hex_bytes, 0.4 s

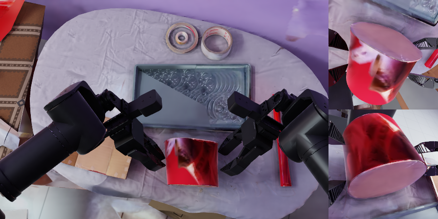R 152 1117 156, -58 68 -44, 3 56 83, 59. L -14 1113 156, 58 69 -43, 6 -56 -83, 22. Camera 1182, 0 97 25, 100 0 0

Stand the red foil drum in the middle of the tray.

80E7FF7FD800800800612815800800800800800C42
